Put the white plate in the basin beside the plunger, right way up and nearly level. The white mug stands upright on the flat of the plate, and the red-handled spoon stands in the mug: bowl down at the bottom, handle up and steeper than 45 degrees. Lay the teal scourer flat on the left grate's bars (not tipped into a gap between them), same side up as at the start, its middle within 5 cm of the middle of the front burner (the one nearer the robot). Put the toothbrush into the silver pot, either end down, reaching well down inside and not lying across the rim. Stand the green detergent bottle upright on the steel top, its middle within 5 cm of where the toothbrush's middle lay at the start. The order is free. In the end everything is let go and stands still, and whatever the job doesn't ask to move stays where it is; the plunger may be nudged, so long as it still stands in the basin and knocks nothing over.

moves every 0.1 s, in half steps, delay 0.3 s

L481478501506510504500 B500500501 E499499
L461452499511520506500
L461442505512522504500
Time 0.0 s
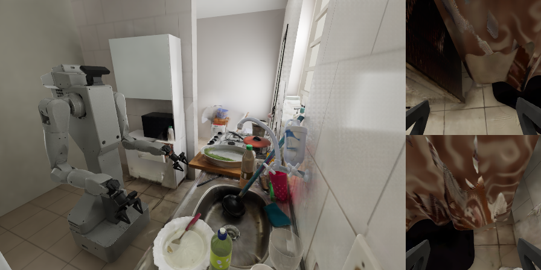C520 R406684418569560460461483409089e270656486 L460689553574562475459513410089e319656607 E500533

L460444513515524505500
L453448507516526508500
L459452506514524507500
L463448509513522505500
L457448507512528502500
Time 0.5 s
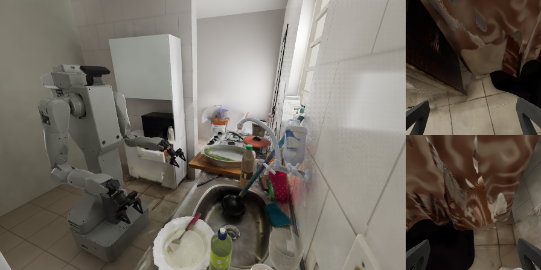C520 R406684418569560460461483409089e270656486 L452679553566569471445518418089e321654619 E500533

R498496501 L464462507512518508500
R500494500e502452504 L478468509512510508500e439486391
R475472508501500497500e474460511 L465454504518516512500e424508345
R448456520503498497500 L436434492520528518500e425524343
R432448529504496494500 L416424496524536522500e450524380
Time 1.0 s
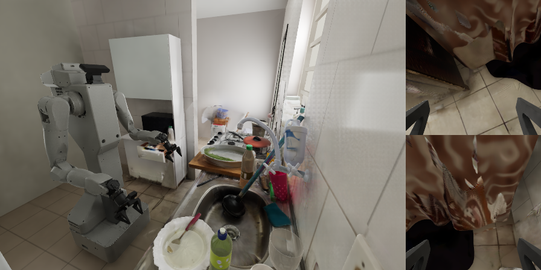C520 R406684418570559459461483409089e269653486 L444669555559573466431525432089e324646634 E500533

R426462525502496495500 L405414507532540524500e481512434
R429460523502496495500 L398400516534544525500e513498484
R430460525502496495500 L398388521538548523500e544486527
R430458525502496495500 L397382524538550523500e570474559
R432454524502496495500 L402374524539550521500e598462585
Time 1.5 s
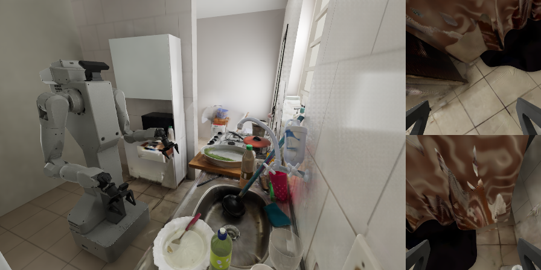C520 R394672422573557462462487408089e257648490 L436660552548580465419526447089e319646621 E500533

R433456526505498496500 L404374525540552518500e617416629
R433458526505498496500 L406380520533554512500e617378650
R458474518 L428410519530538514500e582378618
R457468516501498497500 L425416523529542512500e586358627
R472476510 L447442518524528512500e555380585
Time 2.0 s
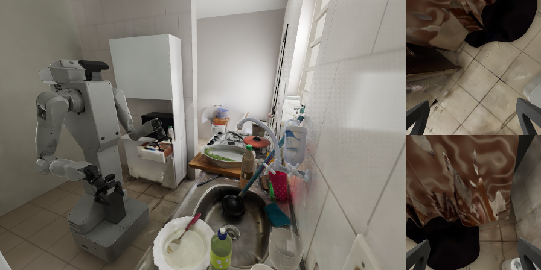C520 R378661428576555465464491407089e241643495 L421643554530590470406523474089e328641630 E500533

R460468514503498497500 L444438517522532510500e564368590
R470474511 L464452513516520508500
R452470516503498497500 L464436513513522505500e547382556
R470476510 L474452506513514505500
R459468515 L460440508516520508500
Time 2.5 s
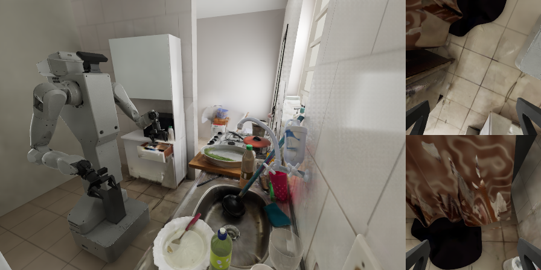C520 R370653431579552467465493406089e231627499 L409630556517596479402518501089e341618649 E500533

R445456519503498497500 L455426512515530509500
R456468514 L463436511516520508500
R449468519504498498500 L475428517514522503500e558374536
R468478511 L477448507515510505500
R459466517503498497500 L460436513515522509500
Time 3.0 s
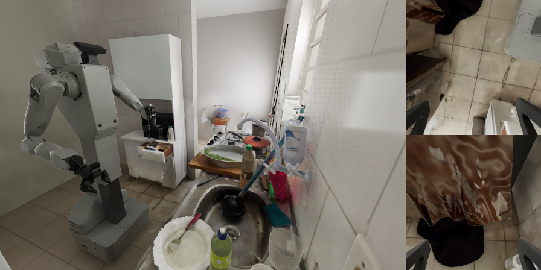C520 R360646434581550469467495406089e222610503 L399620556507599486403510521089e351596658 E500533

R470474510 L479446507514510503500
R450472516502498499500 L461434510514524507500e557378517
R465480510 L474444506515512505500
R470480510502500499500 L486458508510506504500e515424500
R477478507 L500474506506498500500
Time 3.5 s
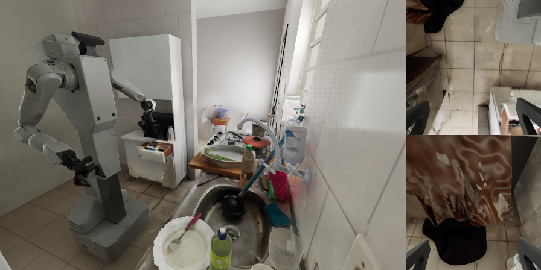C520 R353639437582549471468498405089e215594506 L392611557502600494406504535089e360576662 E500533

R475482508501500497500 L495488504
R480488508 L487494501
R479494507 L492496501
R483496507502498499500 L493496503
R484494504e498490520 L494496502
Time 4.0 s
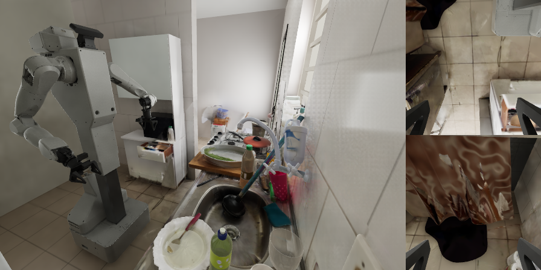C520 R347635439583548472469499405089e212582509 L390605558502600499408502539089e363565662 E500533

R484494504e499490524 L496496502
R486496504 L498496501
R492500506
R494504502
R496504502
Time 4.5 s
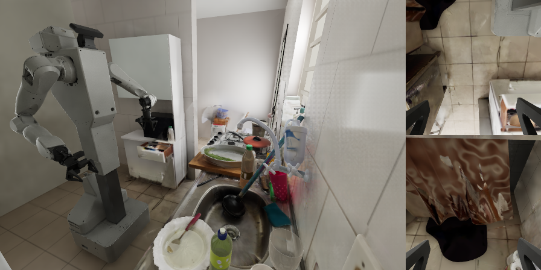C520 R344632439584547472469499405089e210580512 L390605558501600499408501539089e363565662 E500533

R496504502
hold
hold
hold
hold
hold
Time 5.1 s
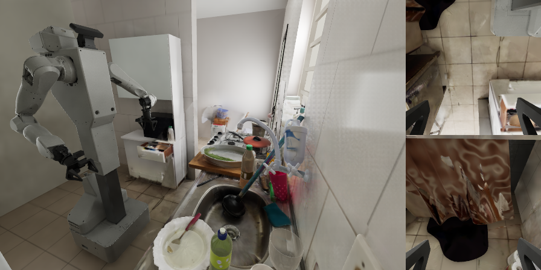C520 R343632440584547472469500405089e209579513 L389605558501600499408501539089e363565662 E500533

R500496500
R500496500
R500496500
hold
R500496500 L500496500500500500500 B505500499
B510499497
R500496500 B515499495
R502496499 L502496499 B518499494
R502496499 L502496499 B520499494
R502496499 L502496499 B520499494
R500496500 B520498494
R500496500 B520498494
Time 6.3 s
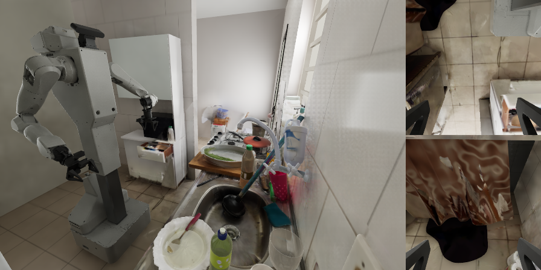C520 R345632439584547472468500405089e212579512 L392605556501600499408501540089e366565660 E500533

R500496500 B520498494
R500496500 B520498494
R500496500 B520498494
L500496500 B519498494
R500496500 L500496500 B519498494
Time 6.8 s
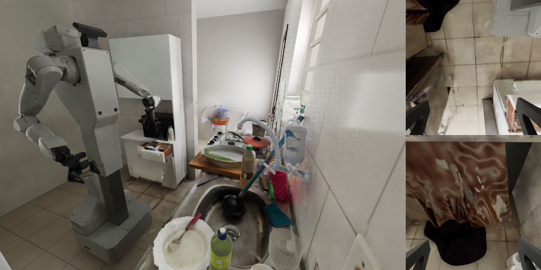C520 R349632435583547470467500406089e217579511 L398605552501600499409501541089e374565657 E500533

R500496500 B519498494
B520499494
R500496500 B520499494
R500496500 B520499494
B520498494
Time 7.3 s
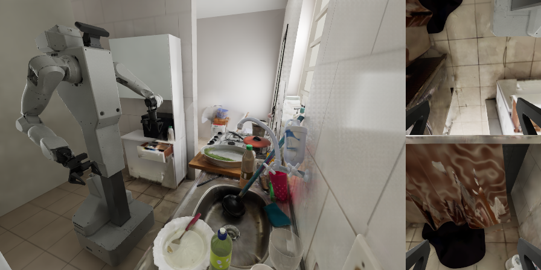C520 R353632432583547469465500406089e222579510 L403605547501600499410501543089e381565653 E500533

B520498494
B520498494
R502496499 B520498494
B520498494
B520498495
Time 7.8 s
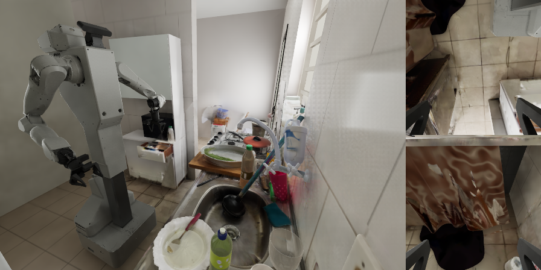C520 R356632428582547468464500407089e227579508 L409605543501600499410501544089e388565649 E500533

B520498495
B520498494
B519498494
B519498494
B519498494
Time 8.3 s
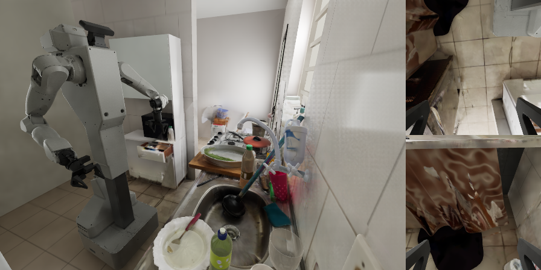C520 R360632425582547467462500407089e232579506 L415605539501600499411501546089e395565645 E500533

B520499494
B520499494
B520499494
B520498494
B520498494
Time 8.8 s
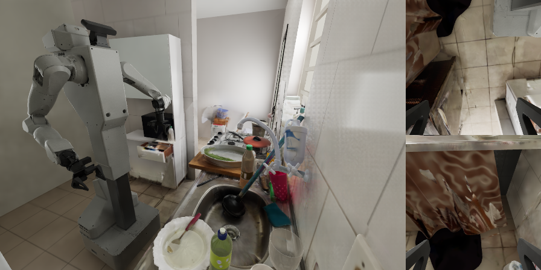C520 R364632421581547465461500408089e237579505 L420605534501600499412501547089e402565640 E500533

B520498494
B520498494
B520498494
B520498494
B520498494
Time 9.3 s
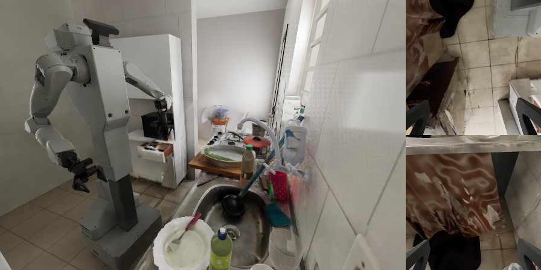C520 R367632417581547464459500409089e242579503 L426605529501600499412501548089e410565636 E500533

B519498494
B519499494
B519499494
B520499494
B520498494
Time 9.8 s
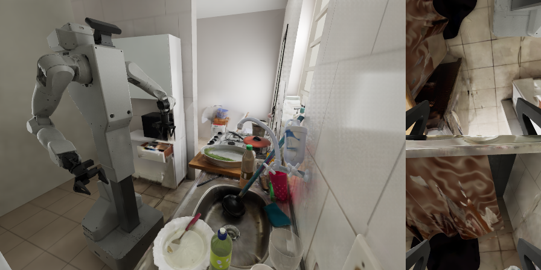C520 R371632413580547463458500409089e247579501 L431605525500600499413501550089e417565631 E500533

B520498494
B520498494
B520498495
B520498494
B520498494
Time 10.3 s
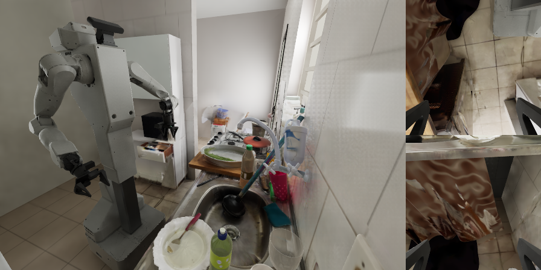C520 R374632409579547462457500410089e252579499 L436605520500600499414501551089e424565627 E500533

B520498494
B520499494
B520499494
B520499494
B520498494
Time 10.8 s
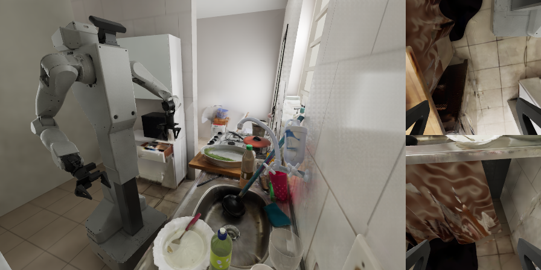C520 R378632405579547460455500411089e256579497 L441605515500600499415501552089e430565622 E500533

B520498494
B520498494
B520498494
B520498494
B520498494
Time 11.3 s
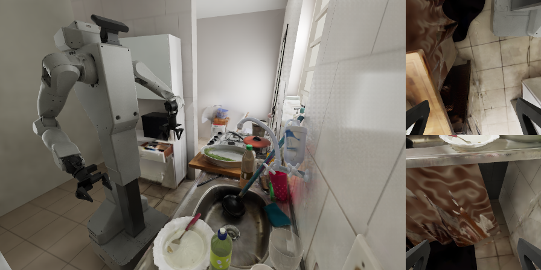C520 R381632402578547459454500411089e261579495 L446605510500600499416501554089e437565617 E500533

B520499494
B520499494
B520499494
B520498494
B520498494
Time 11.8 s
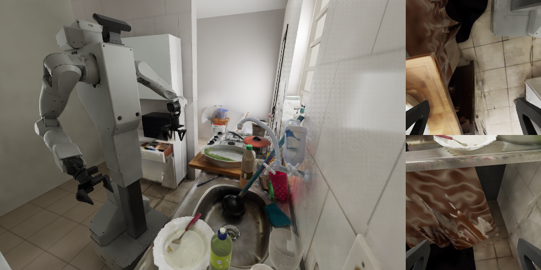C520 R385632397577547458452500412089e266579493 L451605505500600499417501555089e444565612 E500533

B519498495
B519498495
B519499494
B520499494
B520499494
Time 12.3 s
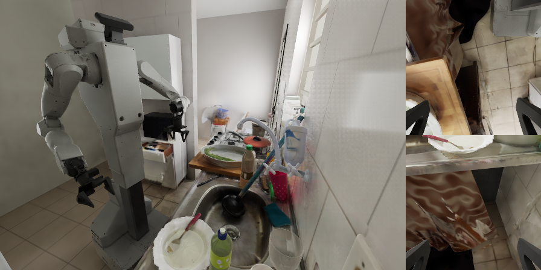C520 R388632393577547457451500413089e271579491 L456605500500600499417501556089e450565607 E500533

B520498494
B520498494
B520498494
B520498494
B520498494
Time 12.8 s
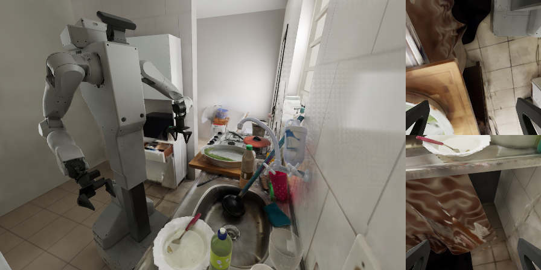C520 R391632389576547455450500414089e276579489 L461605495500600499418501558089e457565602 E500533

B520499494
B520499494
B520499494
B520498494
B520498494
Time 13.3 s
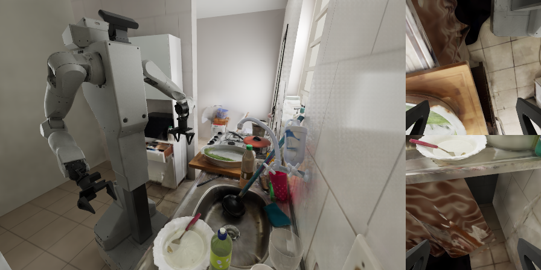C520 R394632385575547454448500414089e280579486 L466605489500600499419501559089e463565597 E500533

B520498494
B520498494
B520499494
B520499494
B520499494
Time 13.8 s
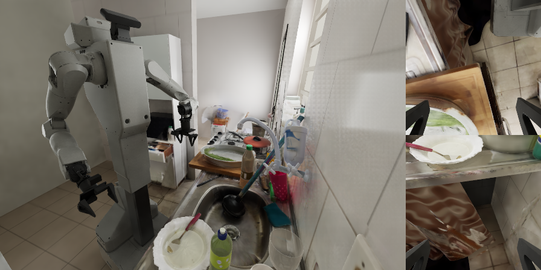C520 R397632381575547453447500415089e285579484 L470605484500600499420501560089e470565592 E500533

B520498494
B520498494
B520498494
B520498494
B520499494
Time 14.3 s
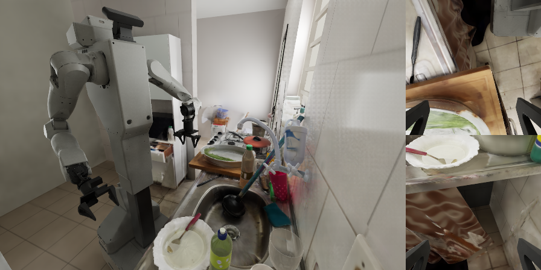C520 R400632377574547452446500416089e289579481 L475605478500600499421501561089e476565586 E500533

B520499495
B520499495
B520498494
B520498494
B520498494
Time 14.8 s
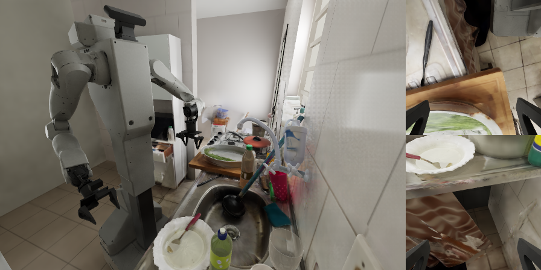C520 R403632372573547451444500417089e294579479 L479605473500600499422501563089e482565581 E500533

B520499494
B520499494
B520499494
B520498494
B520498494
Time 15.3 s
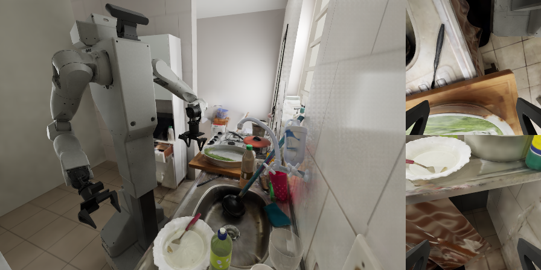C520 R406632368572547450443500418089e298579476 L484605467500600499423501564089e488565575 E500533

B520498494
B520498494
B520499494
B520499494
B515499496
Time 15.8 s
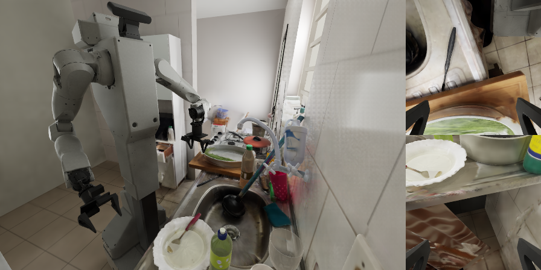C520 R409632363572547448442500419089e303579473 L488605462500600499424501565089e494565569 E500533

B510499498
B505499499
hold
hold
E620624
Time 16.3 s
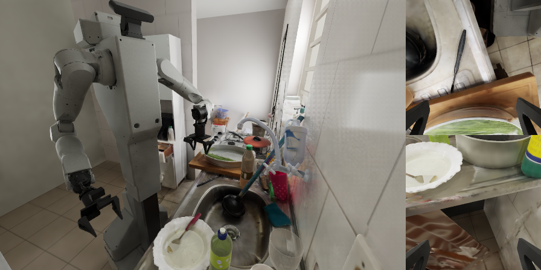C520 R411632360571547448441500419089e307579471 L492605457500600499425501566089e499565565 E502535

E620624
E587584
E526519
hold
hold
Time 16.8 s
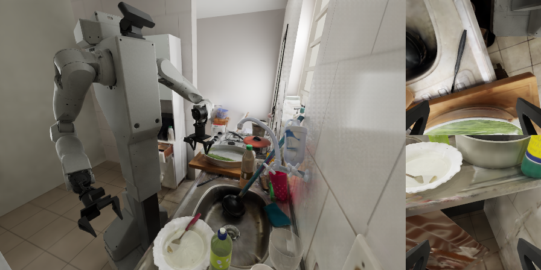C520 R411632360571547448441500419089e307579471 L492605457500600499425501566089e499565565 E519555

L502524491500506500460
L501554483500514500460
L499572475500516500466
L486548488501510504487
L491544484501510504500e498508486
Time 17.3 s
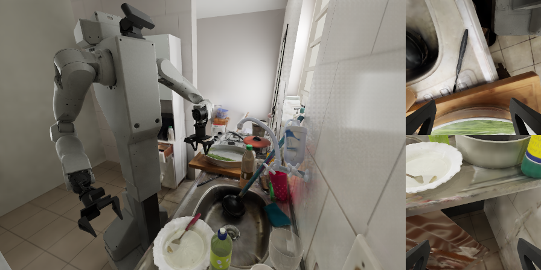C520 R411632360571547448441500419089e307579471 L494607456502600498427503568065e499565564 E524558

L498554480501514502500e499508482
L510566476501514498500
L503538482500508500500
L495542485500508500500
L499554482500512500500
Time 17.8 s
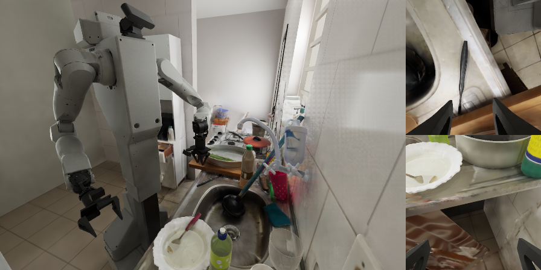C520 R411632360571547448441500419089e307579471 L493623452500600500435500576041e495570560 E524558

L501560483500510500500
L494558487501508502500
L497552490
L498548492500504500500
L493532498
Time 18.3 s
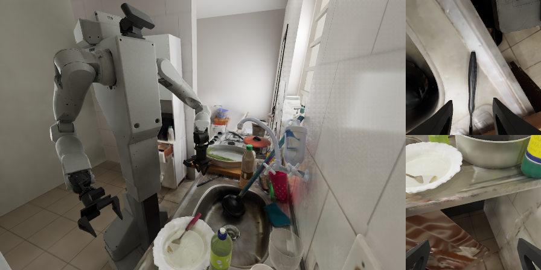C520 R411632360571547448441500419089e307579471 L493636448501600499442501581041e492575556 E524558

L493524498
L498520499e499500496
L498522501e499500496
L496518501
L499514498
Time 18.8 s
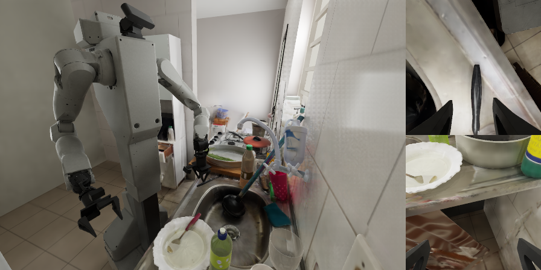C520 R411632360571547448441500419089e307579471 L493645447501600499444501583041e490578555 E524558

L499512496
L497512497
L498512499
L496508499
L496502499
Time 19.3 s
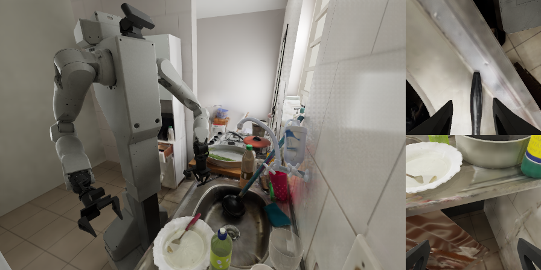C520 R411632360571547448441500419089e307579471 L493650447501600499444501583041e489578554 E524558

hold
hold
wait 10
L500498500500500500460
L500498500500500500460
L500496500500500500473
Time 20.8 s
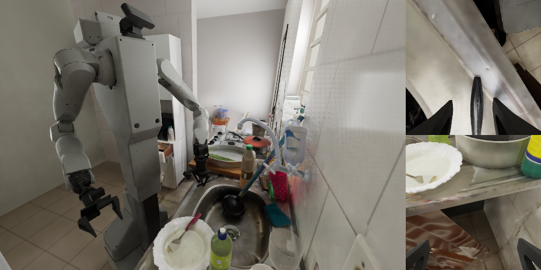C520 R411632360571547448441500419089e307579471 L493651447501600499444501583041e488579554 E524558

L500496500500500500489
L500496500500500500489
L502496501500500500489
L502448501
L504402501498498501490
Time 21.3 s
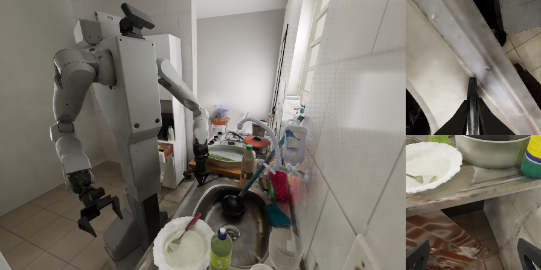C520 R411632360571547448441500419089e307579471 L493651447501600499444501583011e489579554 E524558

L516372497485494498490
L541370490473488494490
L545382497469484493490
L531396505467486495490
L521404508468486497490
L519406509468484497490e467482558
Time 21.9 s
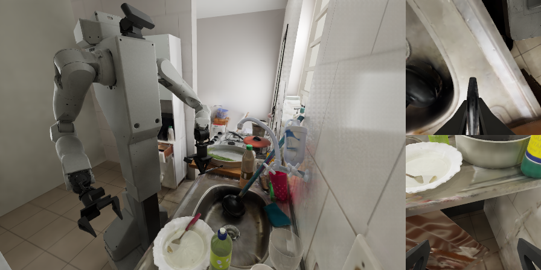C520 R411632360571547448441500419089e307579471 L496627444502599486440513579011e492573560 E524558

L524404503467484495490e459490550
L527398500465484496490
L520400502464484498490
L523408506466484498490
L527418513468482499490
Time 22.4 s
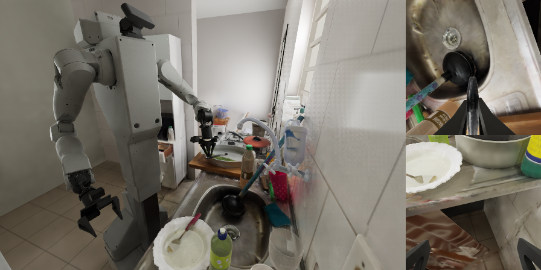C520 R411632360571547448441500419089e307579471 L505603443510590458431537562011e487568573 E524558

L527422515468480499490e422526519
L532430522469478501490e410534515
L533436526468476504490
L538446536470474505490
L547450544471472502490
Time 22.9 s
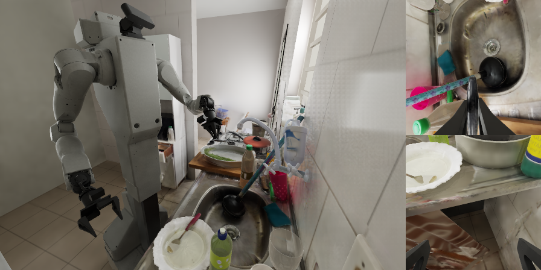C520 R411632360571547448441500419089e307579471 L514579445522573435424555536011e475570581 E524558

L544464547476472503490
L544472549478472504490
L530482537485482505490
L535486540485480505490
L544488549485476505490
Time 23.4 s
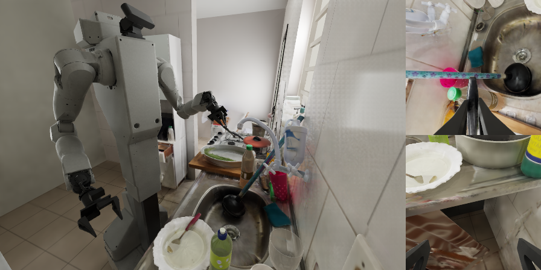C520 R411632360571547448441500419089e307579471 L526567455538556427419559503011e454578581 E524558

L544490549487476504490
L538498549487478506490
L542498554487478506490
L547498557487476506490
L544504556490476507490
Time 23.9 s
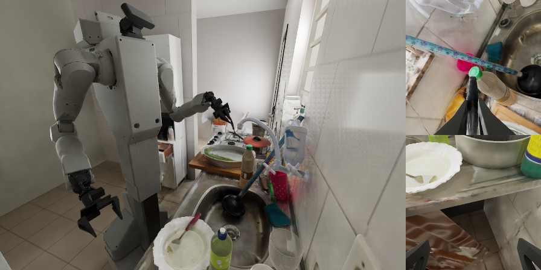C520 R411632360571547448441500419089e307579471 L535564466549549428419555481011e441583577 E524558

L543504558488476508490
L546504561487476506490
L546506561489476505490
L544506562489476505490
L545500564489476505490
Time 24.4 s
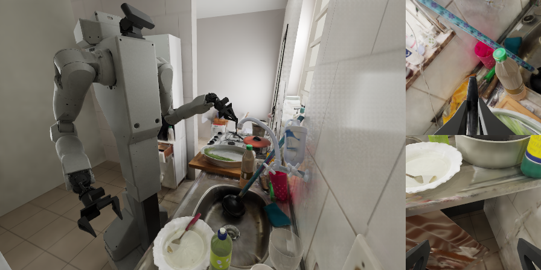C520 R411632360571547448441500419089e307579471 L546565480560545434422548460011e432587571 E524558

L529498539492484502490
L527496540492484502490
L535496554490480503490
L543496566489476503490
L530498545492484502490
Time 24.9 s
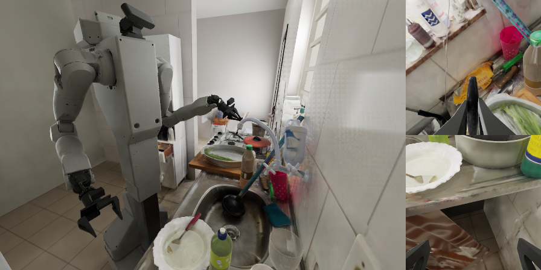C520 R411632360571547448441500419089e307579471 L554568493570543442428541444011e427590565 E524558

L525496541492484500490
L531494555492480500490
L540496569490474501490
L529496548494484500490
L525494542492484500490
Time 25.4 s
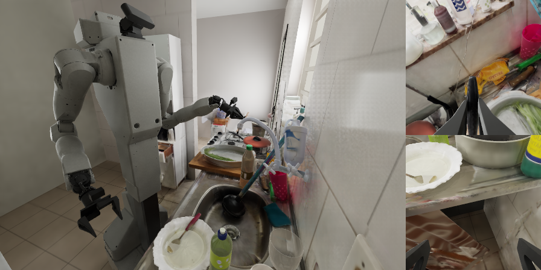C520 R411632360571547448441500419089e307579471 L562568506577541451437535431011e426593560 E524558

L530492558492480500490e508510464
L537490572489474499490
L527494546491484499490
L524494545493484498490
L529492560493480498490
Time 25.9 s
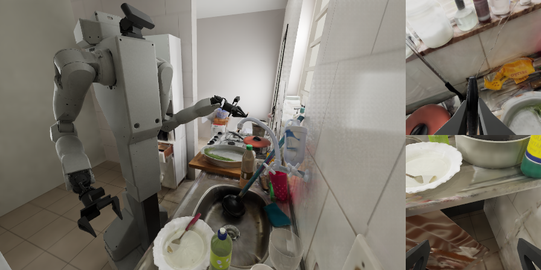C520 R411632360571547448441500419089e307579471 L569568520584538462450530419011e427595553 E524558

L533488574491476497490
L522492546493484498490
L520492544493484498490
L525490561491480499490
L531488574491476497490
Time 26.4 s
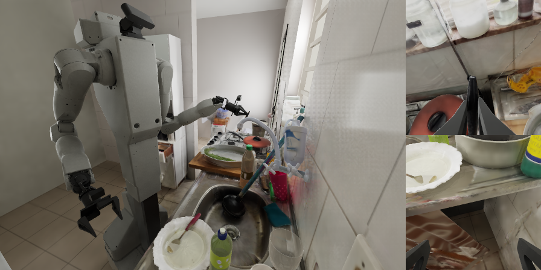C520 R411632360571547448441500419089e307579471 L576568535590535475465525410011e430598547 E524558

L521488550494482495490
L519490542493484496490
L522490560493480496490
L527486575492476494490
L520486552494484495490
